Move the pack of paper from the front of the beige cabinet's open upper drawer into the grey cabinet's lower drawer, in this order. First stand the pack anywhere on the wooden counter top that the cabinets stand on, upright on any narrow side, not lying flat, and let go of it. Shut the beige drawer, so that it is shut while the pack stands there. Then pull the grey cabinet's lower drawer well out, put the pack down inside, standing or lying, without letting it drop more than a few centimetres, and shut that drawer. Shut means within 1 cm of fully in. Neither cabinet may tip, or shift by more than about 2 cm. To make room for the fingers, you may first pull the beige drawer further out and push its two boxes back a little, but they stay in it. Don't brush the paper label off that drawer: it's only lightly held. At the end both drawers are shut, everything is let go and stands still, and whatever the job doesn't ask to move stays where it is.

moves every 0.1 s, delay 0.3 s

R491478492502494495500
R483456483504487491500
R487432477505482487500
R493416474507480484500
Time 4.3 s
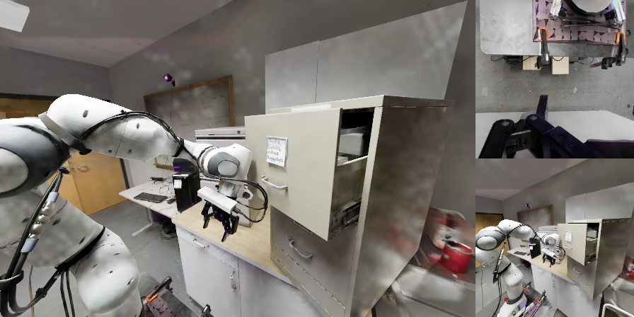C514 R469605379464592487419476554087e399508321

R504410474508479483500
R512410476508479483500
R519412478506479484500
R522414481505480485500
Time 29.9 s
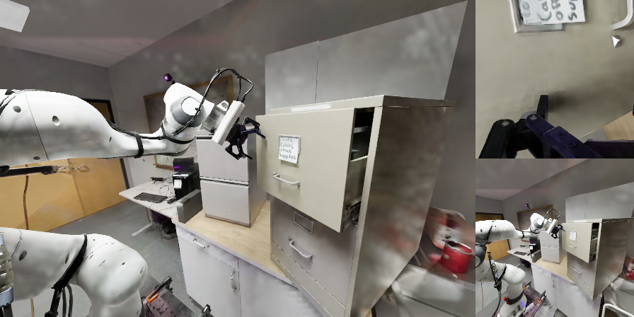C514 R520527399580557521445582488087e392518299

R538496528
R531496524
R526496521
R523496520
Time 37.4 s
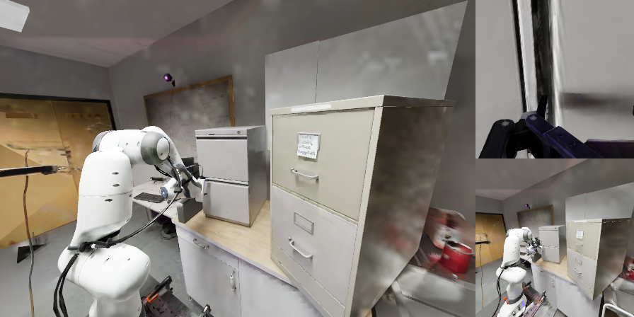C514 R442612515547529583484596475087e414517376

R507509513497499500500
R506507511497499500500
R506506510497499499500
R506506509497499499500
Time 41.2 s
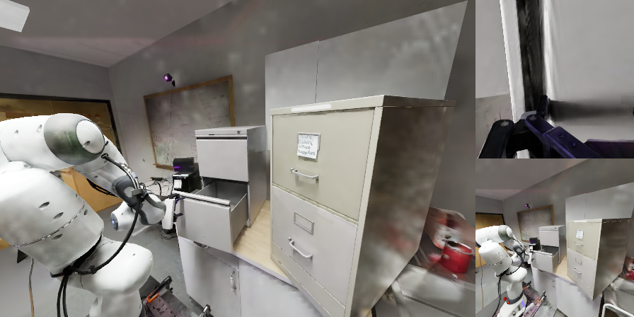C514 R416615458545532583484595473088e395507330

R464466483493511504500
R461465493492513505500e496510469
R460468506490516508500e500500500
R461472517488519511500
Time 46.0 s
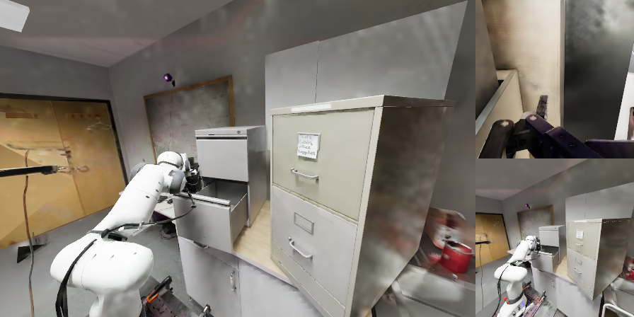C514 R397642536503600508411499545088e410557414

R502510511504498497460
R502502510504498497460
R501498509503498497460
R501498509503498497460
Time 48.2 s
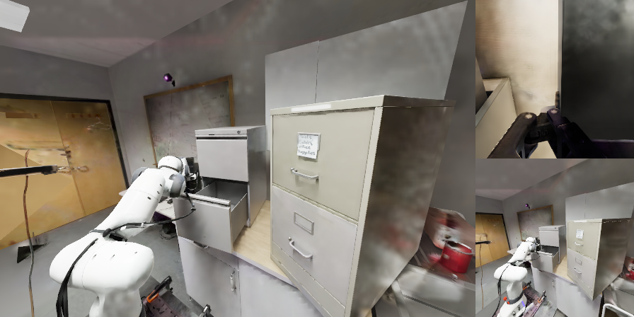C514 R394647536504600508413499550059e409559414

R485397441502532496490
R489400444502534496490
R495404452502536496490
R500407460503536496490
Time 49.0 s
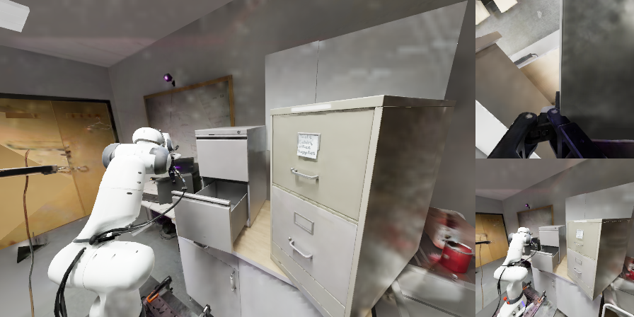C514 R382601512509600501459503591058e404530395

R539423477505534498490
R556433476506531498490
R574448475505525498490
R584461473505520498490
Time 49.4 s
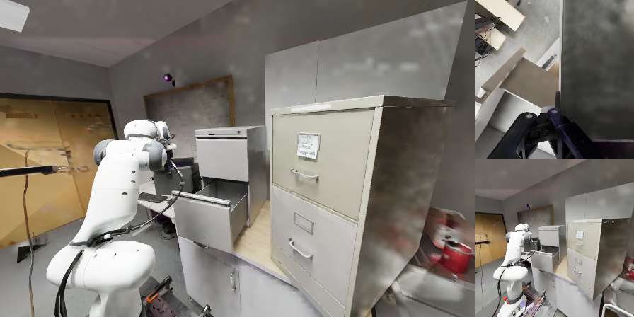C514 R384585505511599497490504599058e402526391

R588471471505516498490e514473456
R588476468505514498490
R585477469506512498490
R582476470507510498490
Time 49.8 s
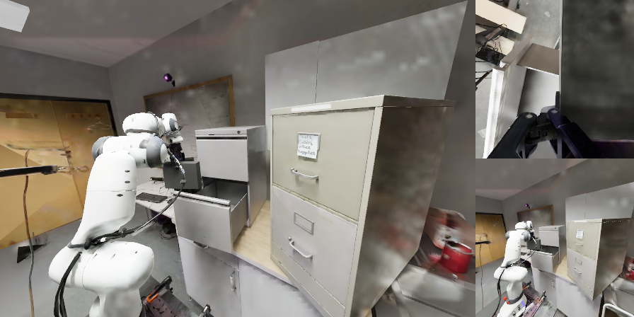C514 R405574500512599495519503598058e407521385

R582476471508510498490
R581477472508509498490
R571493476508508498490
R561509480507506498490
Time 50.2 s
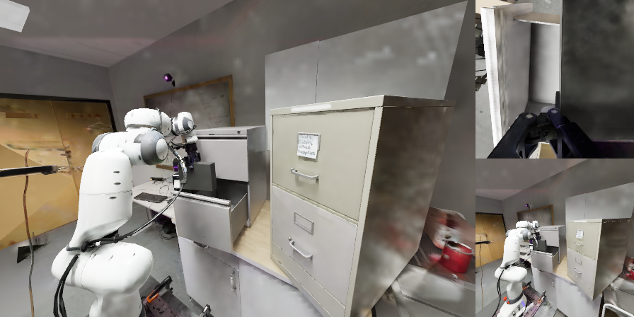C514 R432574492512599493533503594058e411517378

R537529487506503498490
R518542492506501498490
R503548497506499498490
R497548498506499498490
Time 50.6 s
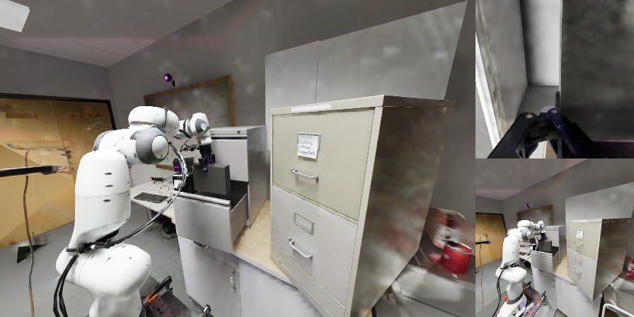C514 R454578485512599494543501590058e415515374

R498547499506499498490
R500546501505500498490
R502546503505500498490
R504546504505501497490
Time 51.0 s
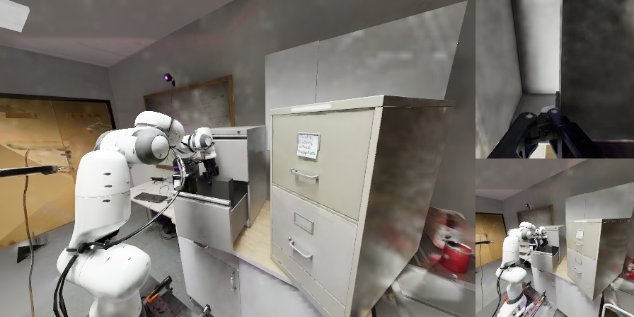C514 R457597484511599494543501590058e416515373

R505544505505501497490
R506541505505500497490
R506526504505500496490
R507512504505500496490
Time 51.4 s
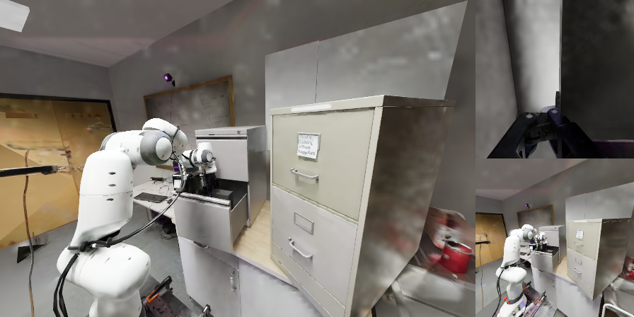C514 R455621483510599494543501590058e417517377

R507501503505500496490
R507495502505500496490
R507498501505500496490
R506504500505500496490
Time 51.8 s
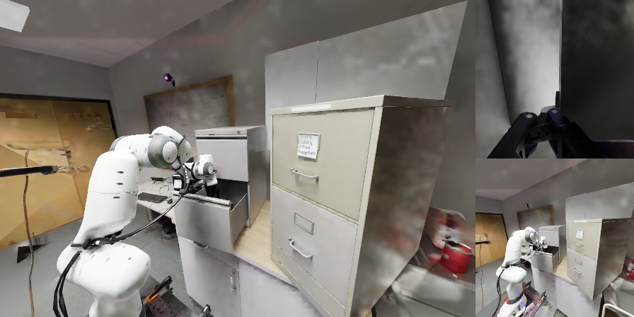C514 R454637483509599494543502590058e419521382

R506504500505500496490
R507504500504500496490
R507504500504500496490
R507504500504500496490
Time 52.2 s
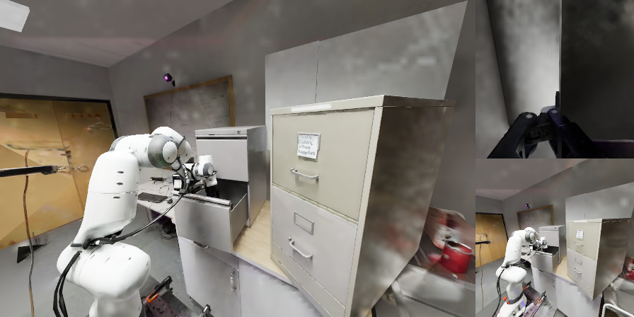C514 R454637483509599495543500590058e419521382

R507504500504500496490
R507504500503500496490
R507504500503500496490
R507504500503500496490
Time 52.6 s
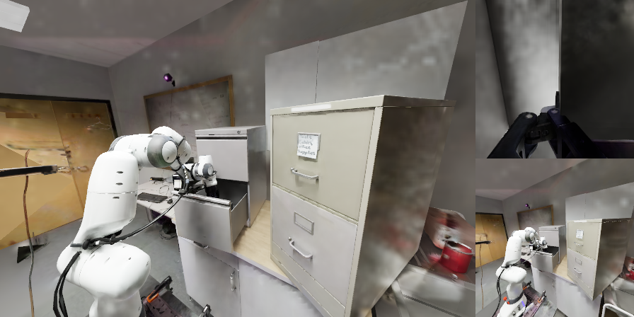C514 R454637483510599496543500590058e419520381

R507504500503500496490
R506504500503500497490
R506504500503500497490
R506504500503500498490
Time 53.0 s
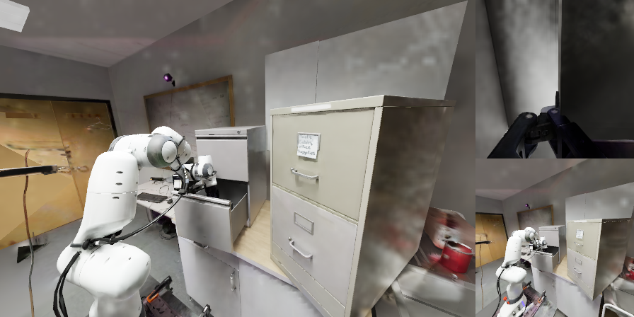C514 R454637483510599496543499590058e419520381

R506504500502500498490
R506504500502500498490
R506504500502500498490
R506504500502500498530
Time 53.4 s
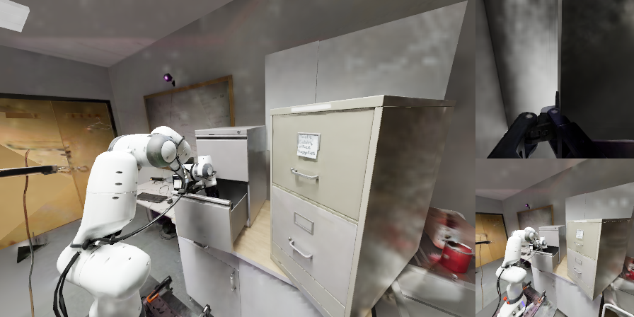C514 R454637483511599497543498590058e419520381

R506503500502500498530
R506503500502500498530
R503501498501500499521
R497478499500500499512
R492455500
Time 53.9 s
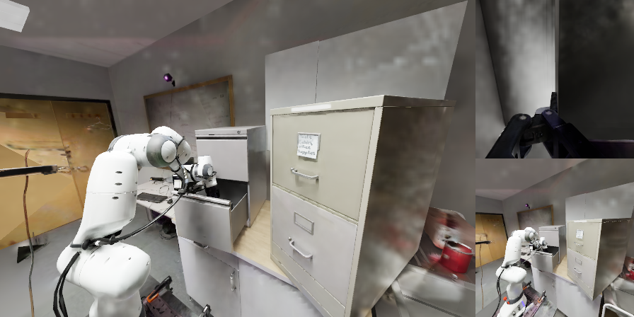C514 R455637484512599498543496590071e419520381

R490433500
R487417497499499501500
R488408493499499503500
R489406490499499506500
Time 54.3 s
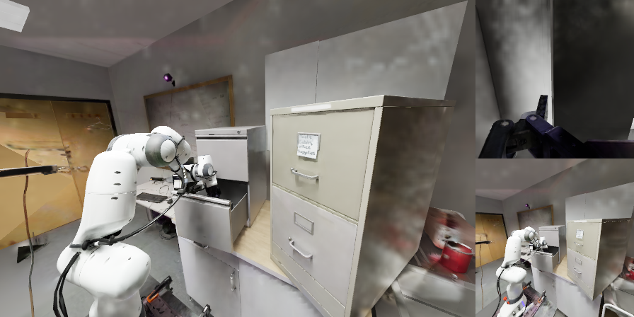C514 R456634484514599500544494590088e418519379

R488409481499498508500
R487413473500498508500
R478435453501497507500
R469455436503497506500
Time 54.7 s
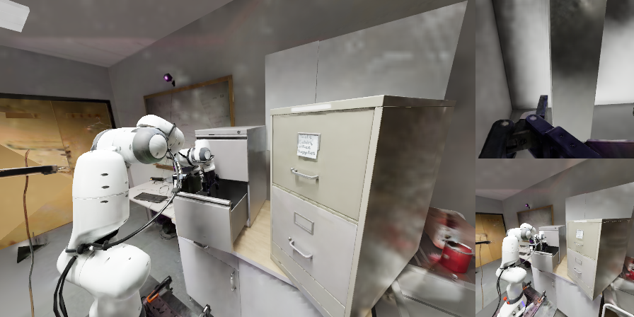C514 R456609484514599501545493589088e415514370

R460476420503496505500
R455491408504496504500
R453497404505496503500
R452500404507497502500
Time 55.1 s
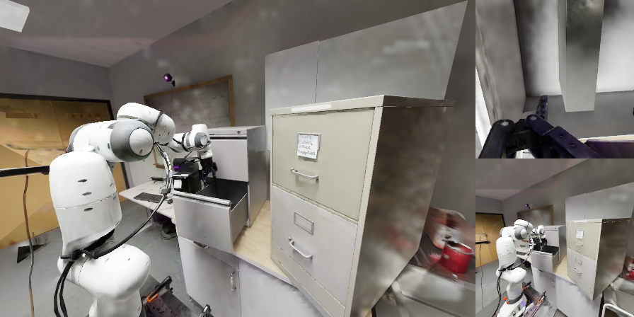C514 R453590474510599504545492589088e411509356

R451503405508497502500
R451505407509496501500
R456525420509497501500
R462544432509497501500
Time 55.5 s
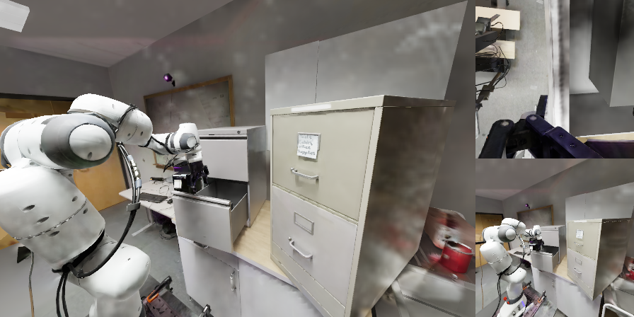C514 R443589450509599507545490589088e402507332

R473566455507497501500
R481580474505498501500
R488583491504498501500
R493581502503498501500e503484534
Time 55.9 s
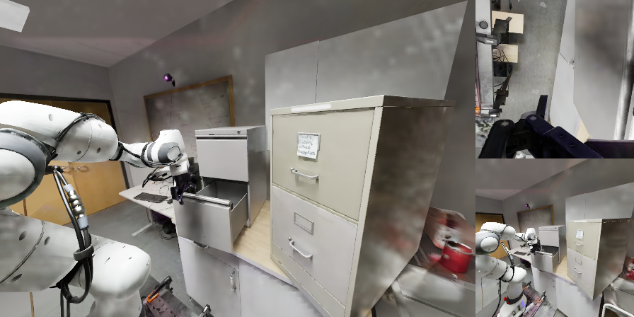C514 R433596429510599514544483588088e394513307

R498557513e506480546
R503536521
R509517528
R512506533
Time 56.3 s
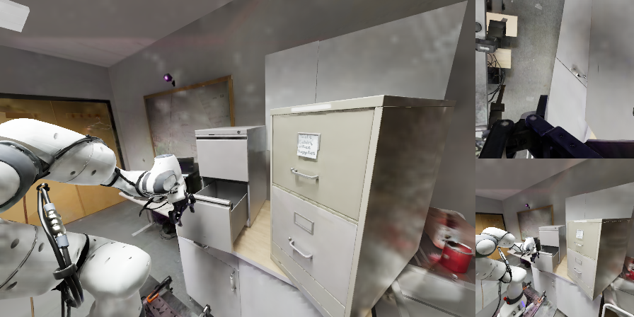C514 R430619425511598519542478588088e393515305

R516501543
R520500552498499502500
R525501563497498501500
R531501575
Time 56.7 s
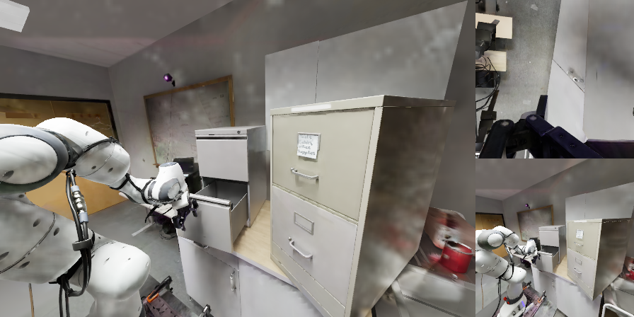C514 R433626430511597521543477587088e396510316

R536501585
R538501591
R539502593
R540502594
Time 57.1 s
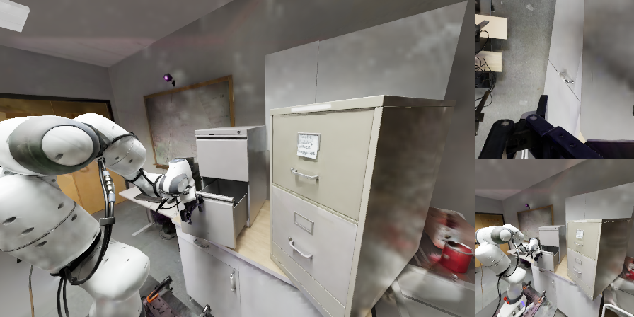C514 R438626442510598519544478587087e400507330

R539502592
R538501590
R533501579
R529501568
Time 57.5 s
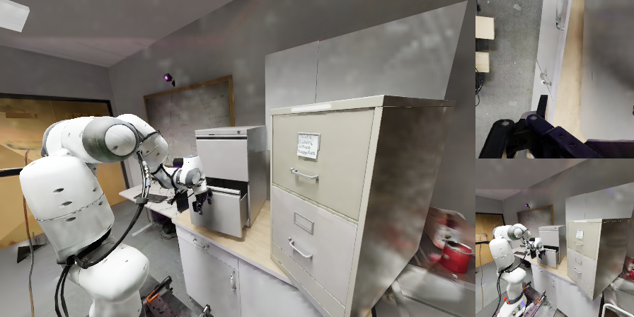C514 R448626463510598519543478587087e409508351

R523501555498498501500
R518501544498498501500
R513500533498498501500
R510500525497498501500
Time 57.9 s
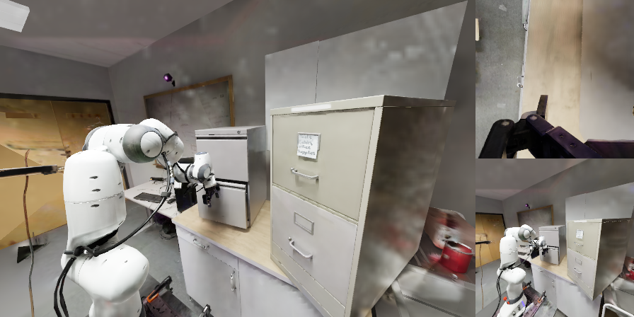C514 R456626482511597520544477587087e416512366

R509500520497497501500
R508499518497497501500
R506499515498497501500
R505499513498498501500
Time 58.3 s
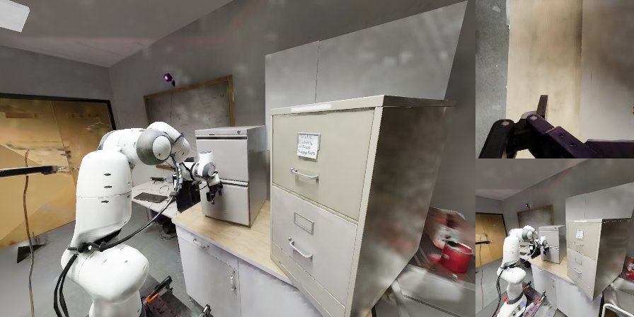C514 R460627489510597520544477587087e419515373

R504499511
R503499509498498501500
R503499508498498501500
R503499508498498501500
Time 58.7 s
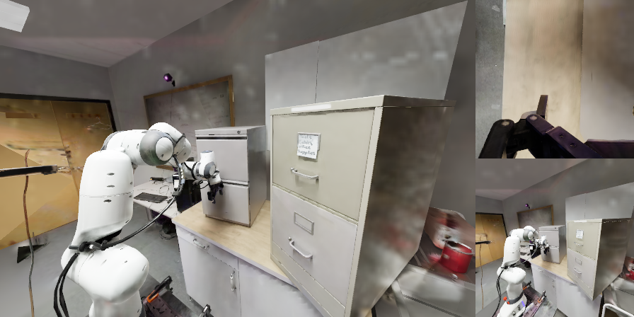C514 R461627491510597520544477587087e420517375

R503499508
R502499508
R502499507
R502499507
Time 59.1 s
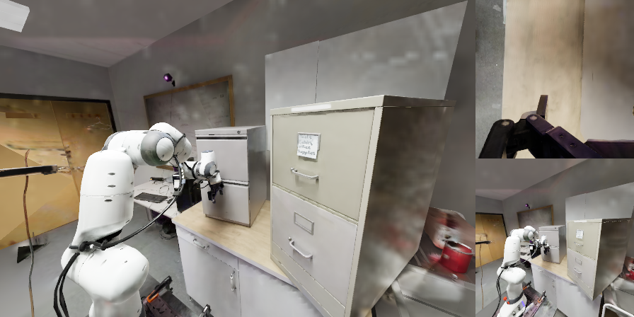C514 R461627491510598519543478587087e420517375

R502499506
R501499506
R501499506
R501499507
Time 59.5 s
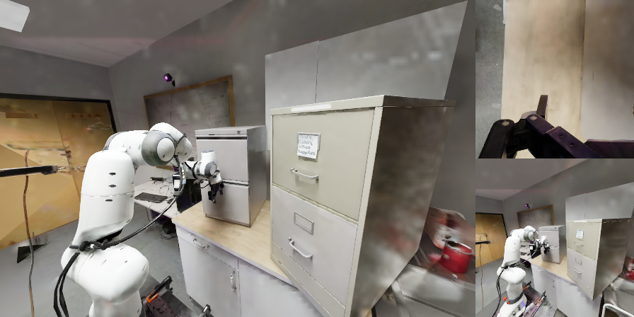C514 R461627492510598519543479588087e420517376

R501499507
R501500507
R501500507
R493495490
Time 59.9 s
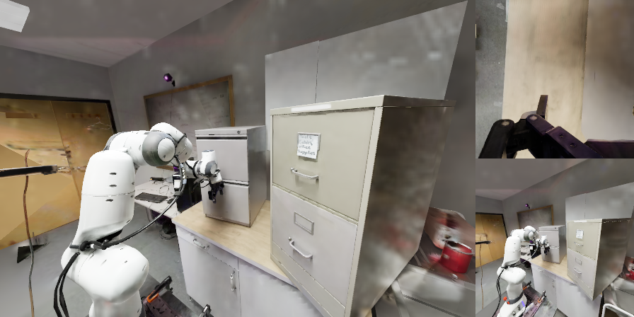C514 R461627491509598517542480588087e420517375

R485490472
R477486455
R470481438
R472482444
R477486456
R483491469
R487497479
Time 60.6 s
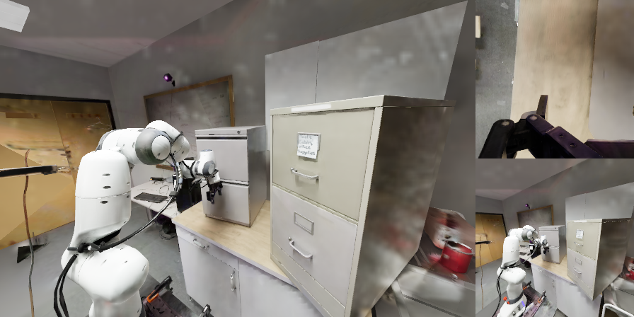C514 R459625485509598517542481589087e418515371

R489500484
R490500486
R491500486
R493500487
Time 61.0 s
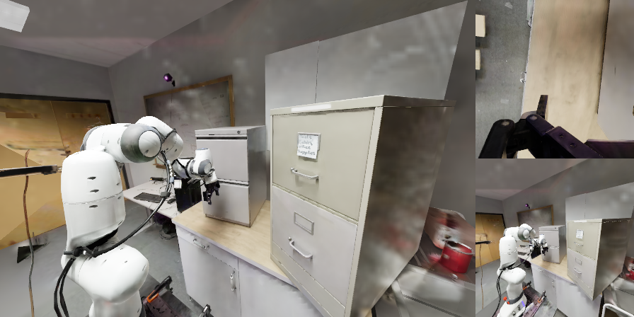C514 R456622479510598517542480589087e415511364

R495501490
R498502494
R500503498
R501503501
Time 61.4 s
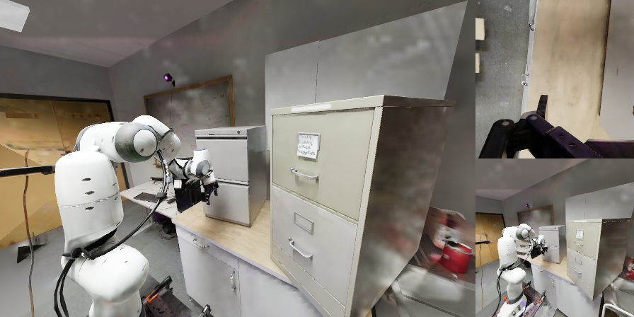C514 R454621477509598519542479588087e414510361

R502502503
R502501503
R501501504
R501501504
